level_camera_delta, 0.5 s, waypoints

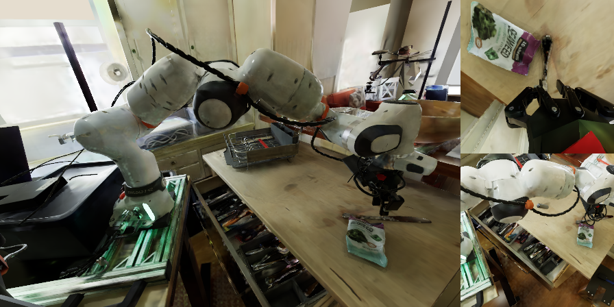R 447 458 441, 9 100 -2, 19 1 98, 38. Camera 500, -5 43 90, 99 11 0

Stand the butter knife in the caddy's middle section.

R505544496501498500499
